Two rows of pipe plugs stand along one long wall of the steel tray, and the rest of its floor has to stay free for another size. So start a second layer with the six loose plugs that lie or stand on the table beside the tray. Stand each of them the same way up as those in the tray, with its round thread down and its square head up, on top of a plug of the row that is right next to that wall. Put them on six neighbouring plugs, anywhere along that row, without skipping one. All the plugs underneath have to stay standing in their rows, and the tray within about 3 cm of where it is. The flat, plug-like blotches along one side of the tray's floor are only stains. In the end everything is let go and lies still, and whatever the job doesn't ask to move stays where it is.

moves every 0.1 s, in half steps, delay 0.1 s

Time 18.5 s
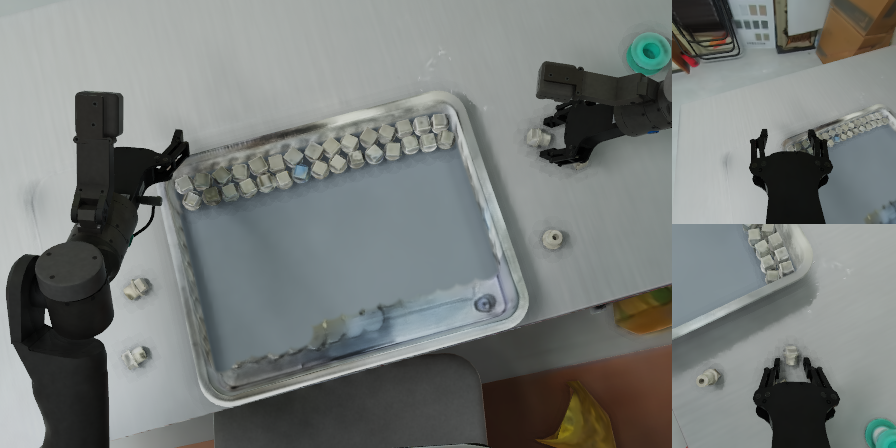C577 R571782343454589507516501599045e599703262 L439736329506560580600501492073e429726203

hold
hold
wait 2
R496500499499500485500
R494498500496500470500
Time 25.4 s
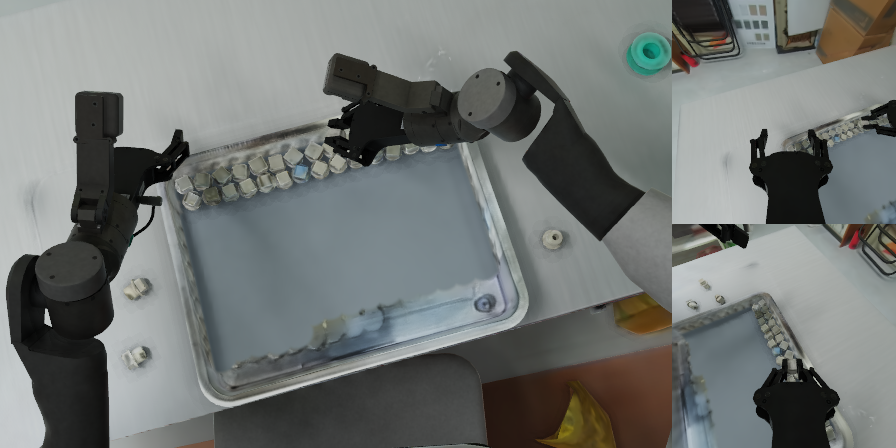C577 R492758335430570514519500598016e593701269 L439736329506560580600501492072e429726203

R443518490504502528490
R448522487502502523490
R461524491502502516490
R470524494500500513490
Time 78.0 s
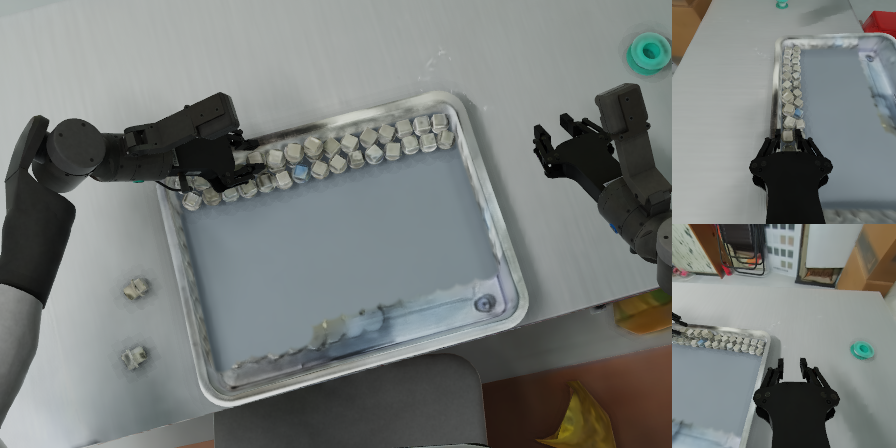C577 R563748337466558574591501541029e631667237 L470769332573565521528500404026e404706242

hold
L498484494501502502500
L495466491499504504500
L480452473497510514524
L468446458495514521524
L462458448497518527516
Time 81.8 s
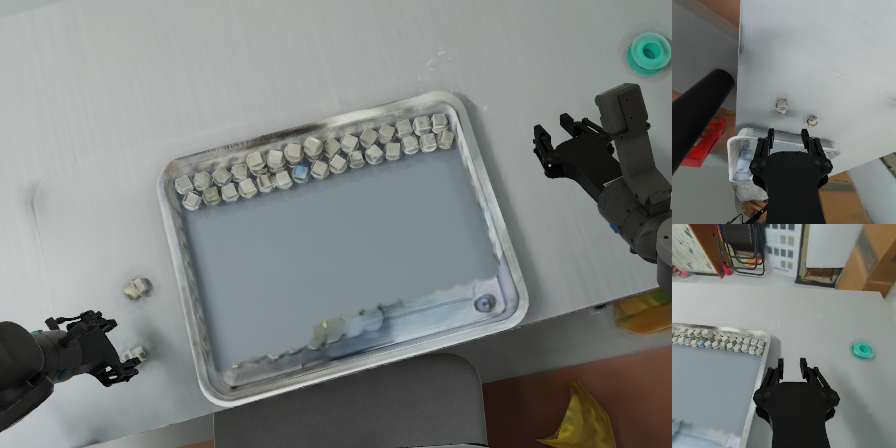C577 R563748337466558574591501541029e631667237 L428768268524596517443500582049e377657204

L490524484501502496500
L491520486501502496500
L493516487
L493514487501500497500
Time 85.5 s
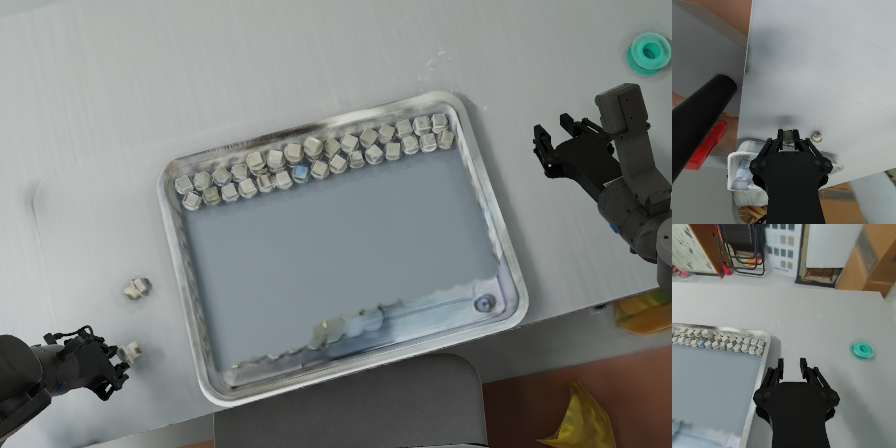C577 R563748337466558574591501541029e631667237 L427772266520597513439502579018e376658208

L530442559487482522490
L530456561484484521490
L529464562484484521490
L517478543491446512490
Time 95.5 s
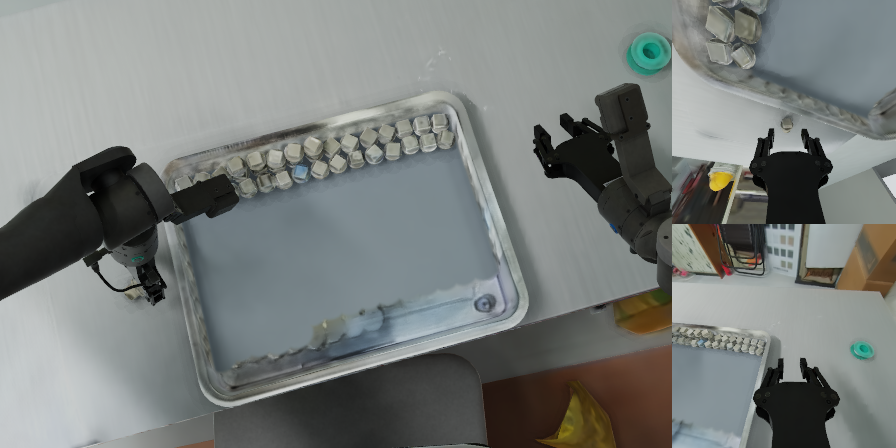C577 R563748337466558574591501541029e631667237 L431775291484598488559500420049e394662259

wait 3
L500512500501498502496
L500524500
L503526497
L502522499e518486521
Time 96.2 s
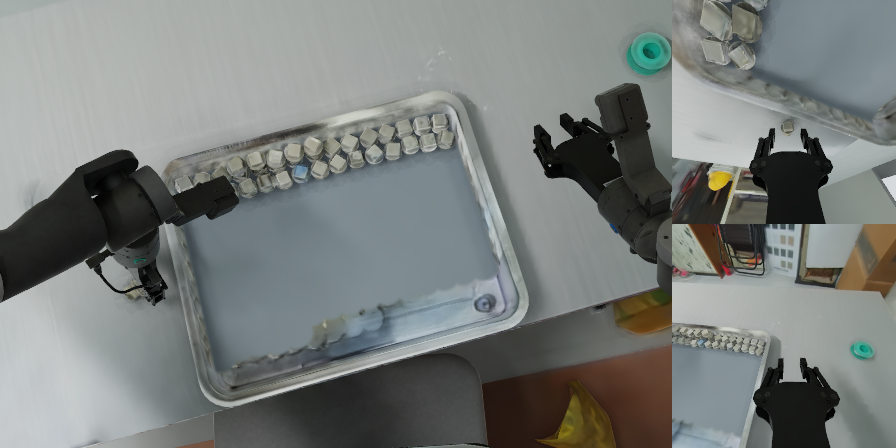C577 R563748337466558574591501541029e631667237 L431777291483598488560501420046e395663260

L500516500e519480523
L492510503
L496512501
L499516498
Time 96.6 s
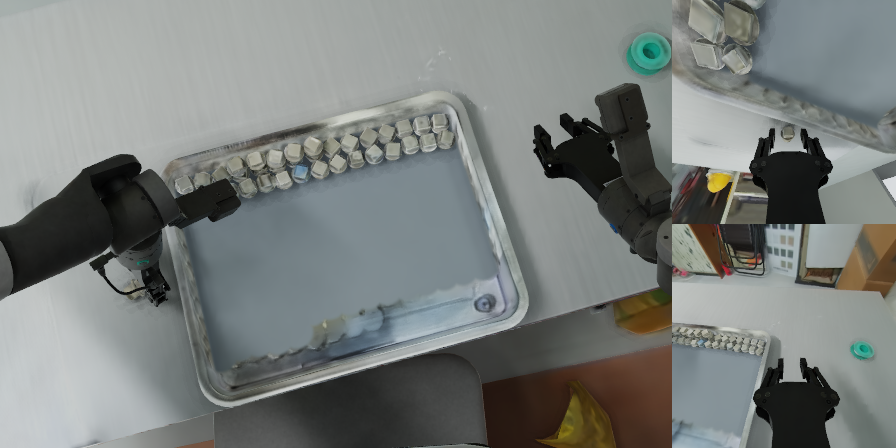C577 R563748337466558574591501541029e631667237 L431780291483598488560501420046e397661263

L499516498
L499510498e507498508
L499504498e506494506
L498500501500500500460
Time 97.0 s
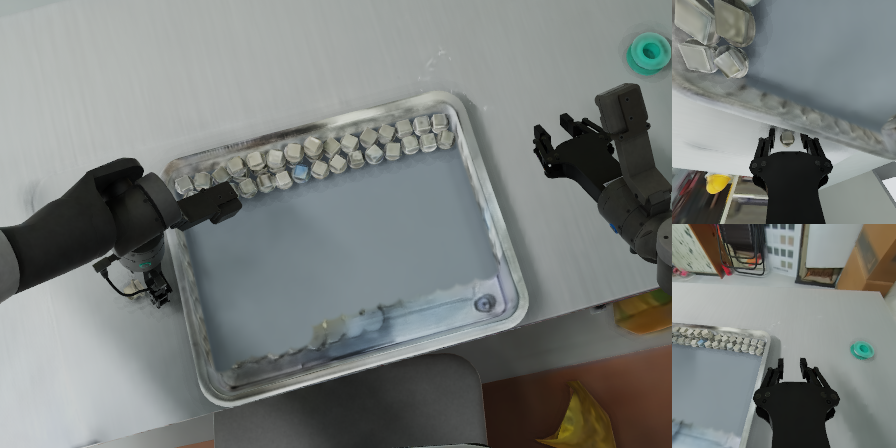C577 R563748337466558574591501541029e631667237 L431783290483598488560500420046e398662264

L500500500500500500460
L500500500500500500466
L500500500500500500484
L499500498500500500484
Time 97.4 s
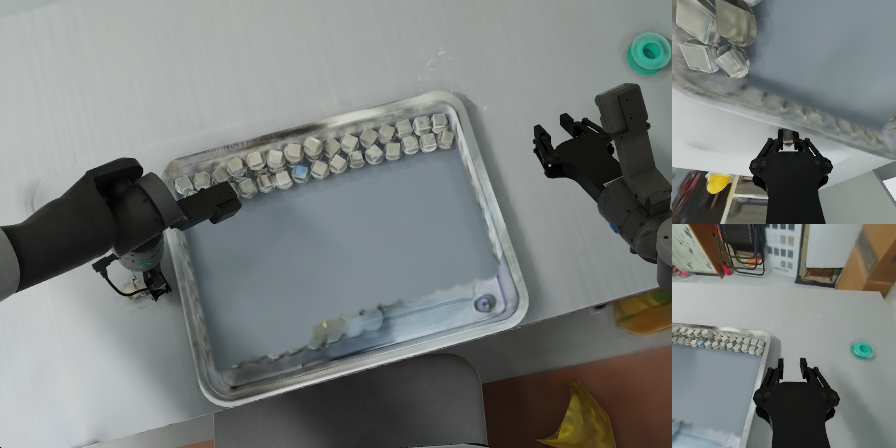C577 R563748337466558574591501541029e631667237 L431783291483598488560501420017e398660264

L499500498500500500484
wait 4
L505466507502502495490
L508432512507504489490
L515418529516506479490
L519424536520508474490
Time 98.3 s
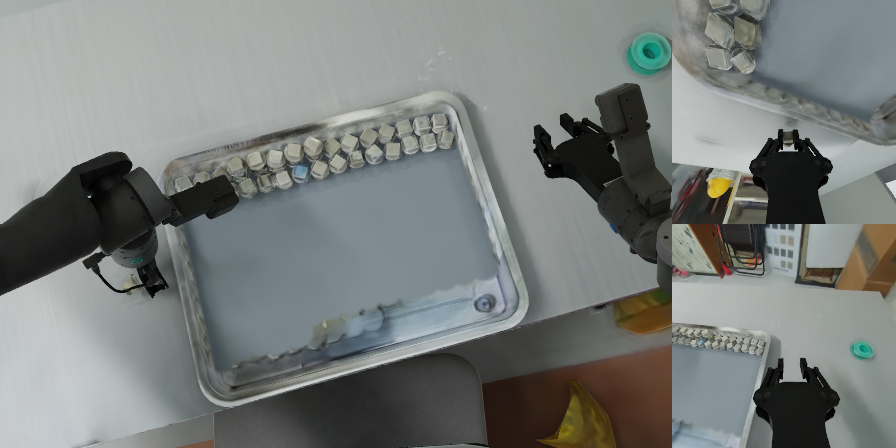C577 R563748337466558574591501541029e631667237 L433773293491599493558500418017e393656259

L522440537521508469490
L522454537523508469490e457496433
L518468534521508469490e459512434
L525474534520508467490
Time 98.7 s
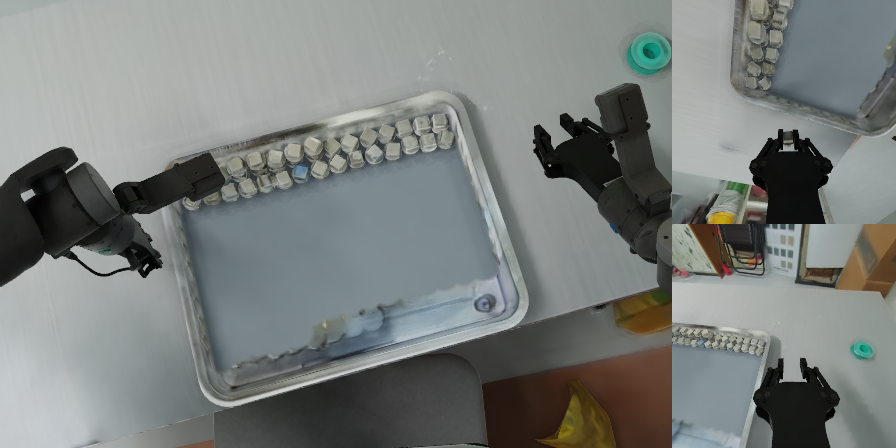C577 R563748337466558574591501541029e631667237 L438763300513599509552500415017e385652247

L523480534518508468490
L521484535518508468490
L517492536518508468490e487526471
L516498533516508467490e490530478
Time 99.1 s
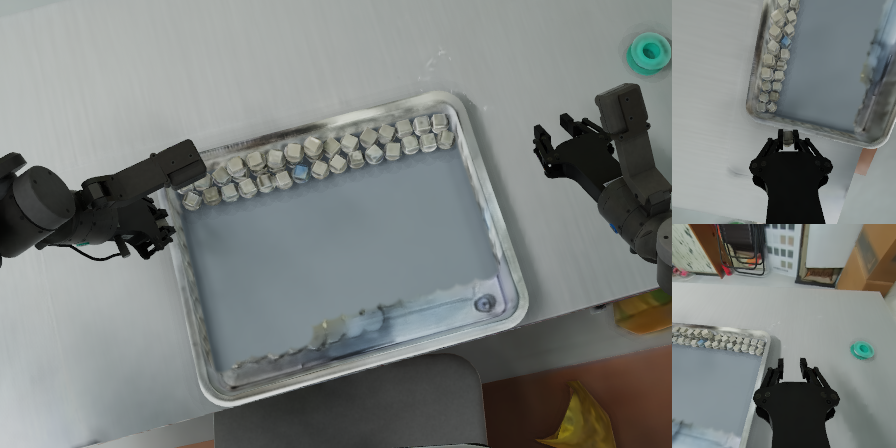C577 R563748337466558574591501541029e631667237 L443759308537591520546501411017e382655240

L517502534516508467490
L517506534516508467490
L516510533514508467490
L518514532514510467490
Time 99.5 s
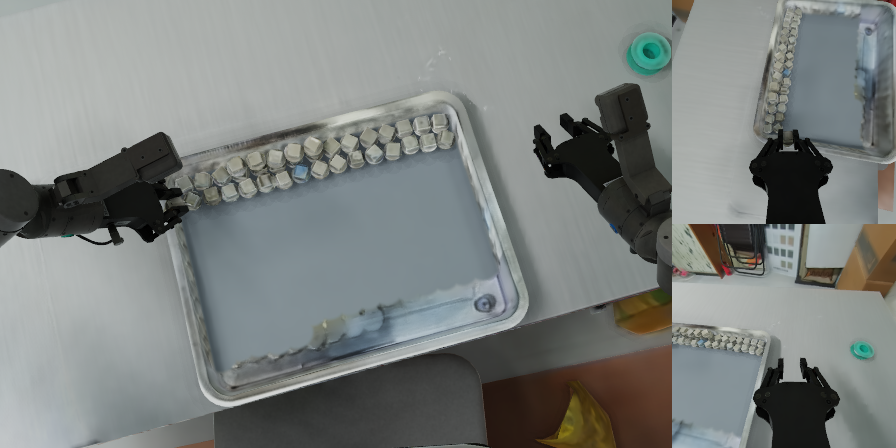C577 R563748337466558574591501541029e631667237 L447759314558577526541500409017e382659239

L518516534514510467490
L518518534511508466490
L518520532510508469490
L514520527510508473490
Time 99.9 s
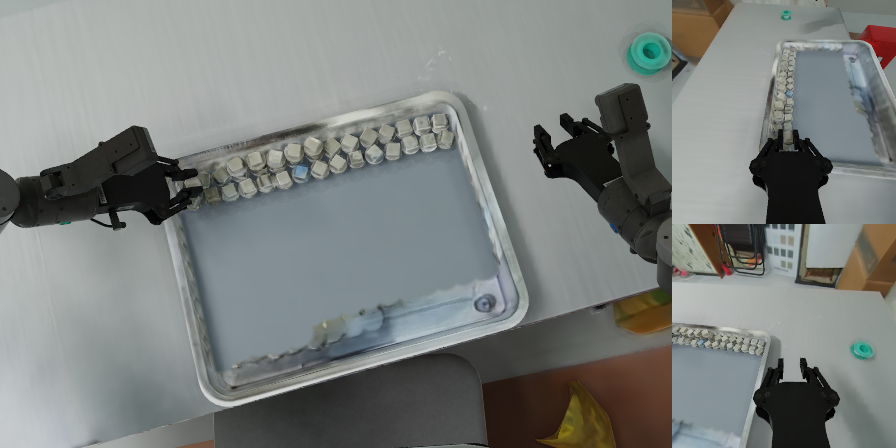C577 R563748337466558574591501541029e631667237 L452760321577557528534500406017e386667246

L511518519508506480490
L507518514505504485490
L507516513502502489490
L506516511503502490490
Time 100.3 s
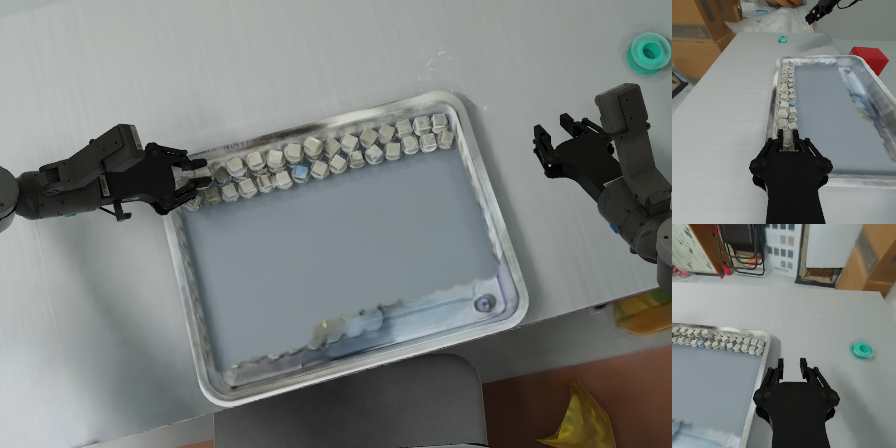C577 R563748337466558574591501541029e631667237 L454763325586543527530500405017e392677252

L508514510503502490490
L507514508503502490490
L505514509503502490490
L505514509502502493490
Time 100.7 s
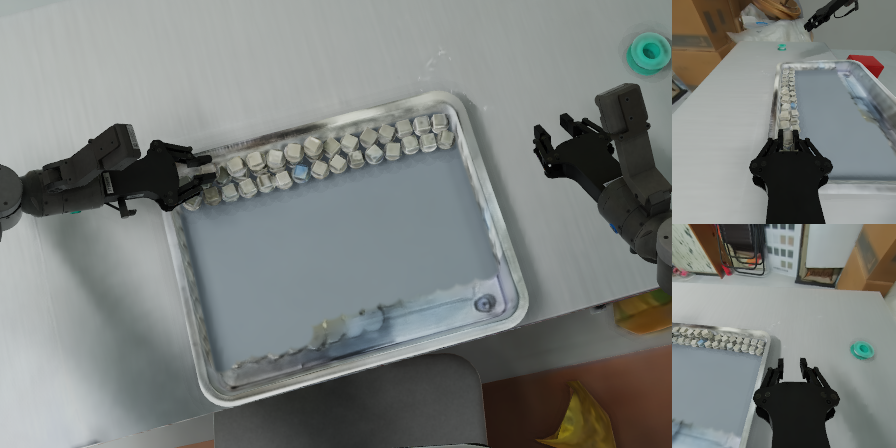C577 R563748337466558574591501541029e631667237 L456765327589536527529500404017e396683255

L504508505
L501502504
hold
hold
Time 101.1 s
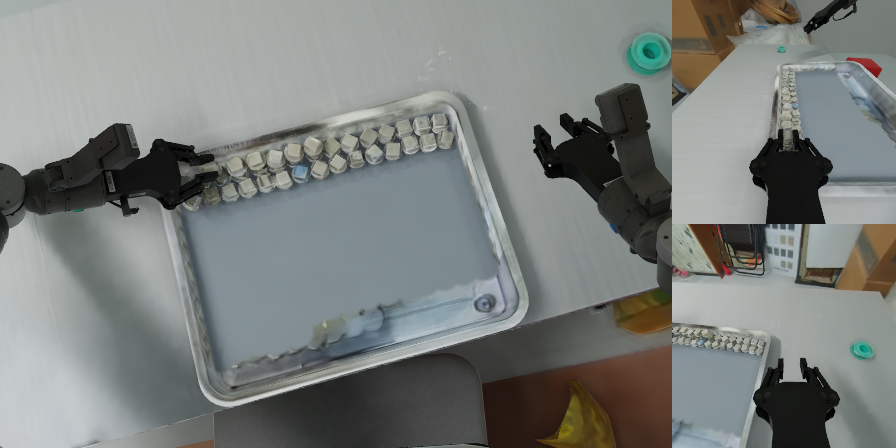C577 R563748337466558574591501541029e631667237 L456767327590536527528500404017e398686256

hold
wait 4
L503506501
L504512501
L506514500
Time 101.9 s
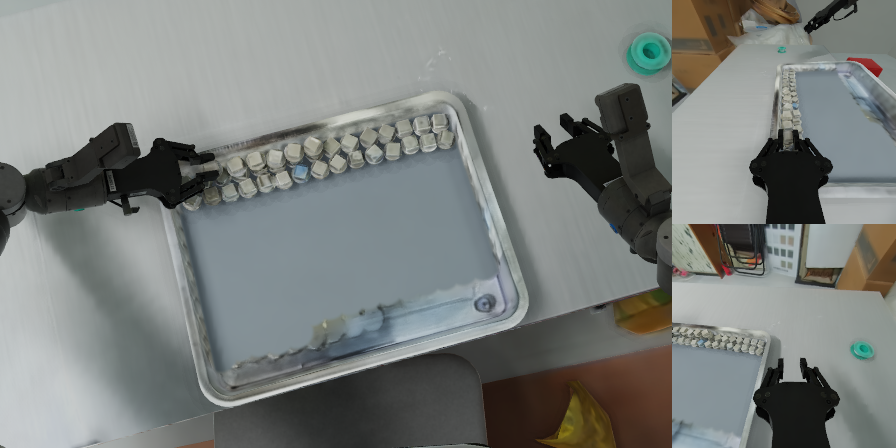C577 R563748337466558574591501541029e631667237 L456768328590535526528500404017e399687256

L504508501
L504508501
L503510503
L503508501
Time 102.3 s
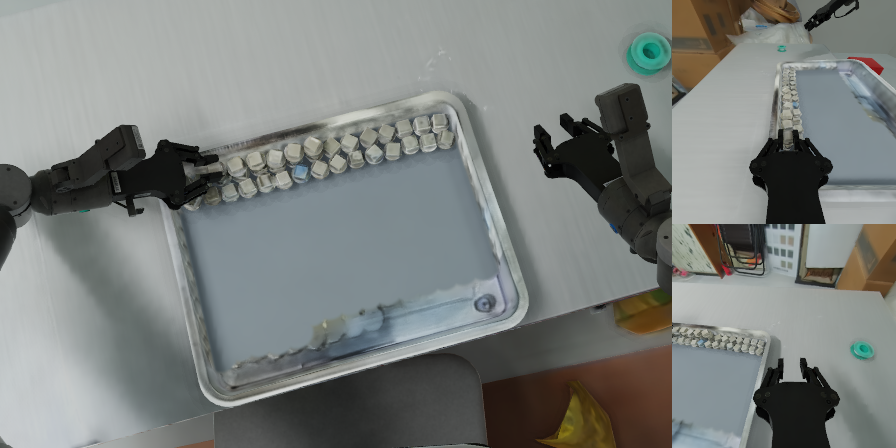C577 R563748337466558574591501541029e631667237 L457769328590535526528500404017e400688256

hold
hold
hold
L500500500500500500514
L500500500500500500511
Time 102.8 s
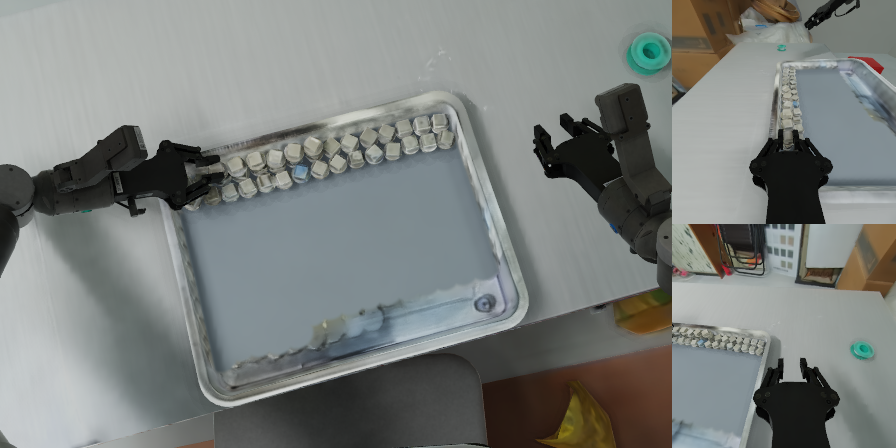C577 R563748337466558574591501541029e631667237 L457770328590535526528500404017e401689257

L500500500500500500509
hold
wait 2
L495484498
L490470497
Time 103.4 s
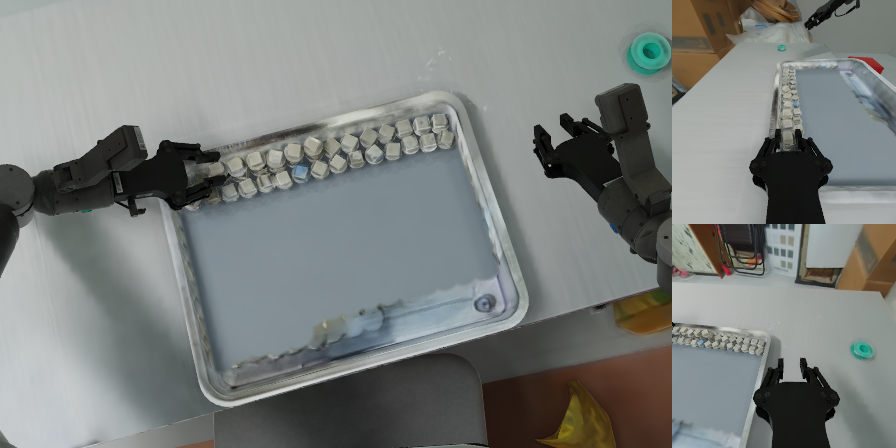C577 R563748337466558574591501541029e631667237 L457769328590535526528500404026e400688256

L479450495
L474440492
L468426492
L469418492
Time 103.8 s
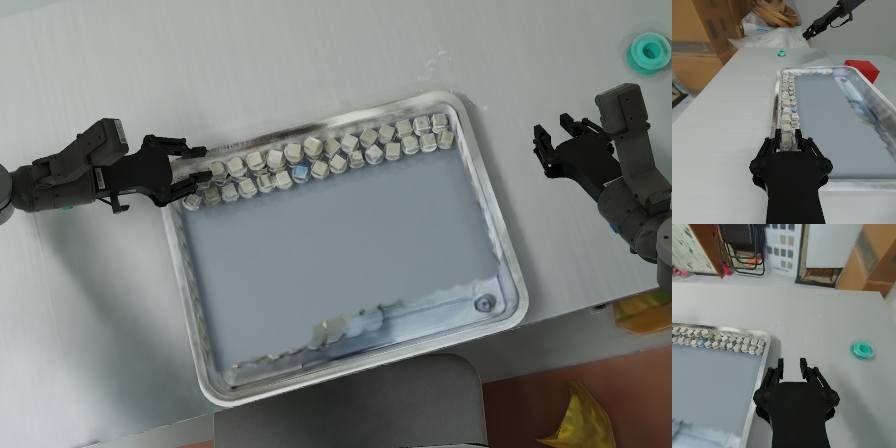C577 R563748337466558574591501541029e631667237 L453759327590535526528500404026e394681253

L480446497
L493480498
L501500496
L499502498
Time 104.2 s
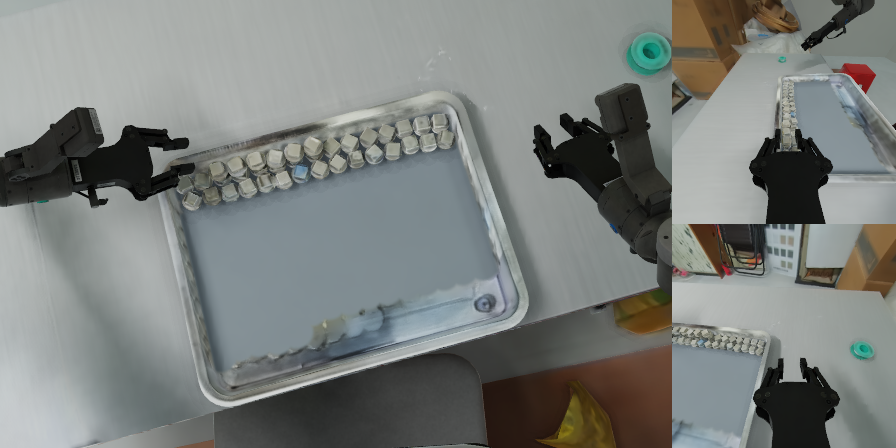C577 R563748337466558574591501541029e631667237 L450751326590535527528500404026e389675250

L499502498
hold
hold
hold
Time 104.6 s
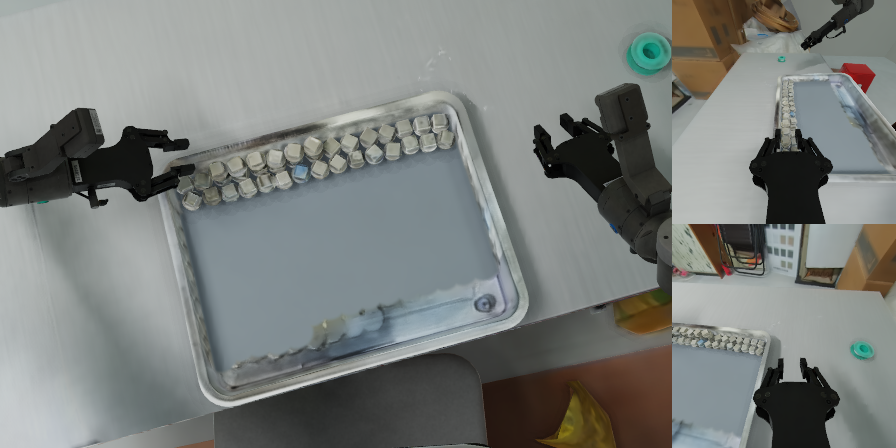C577 R563748337466558574591501541029e631667237 L450751326590535526528500404026e389675250

hold
hold
hold
hold
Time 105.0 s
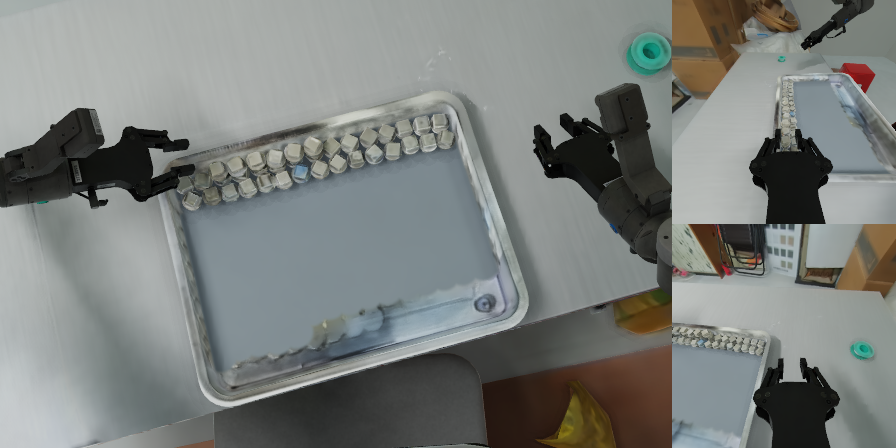C577 R563748337466558574591501541029e631667237 L450751326590535526528500404026e389675250

hold
hold
hold
hold
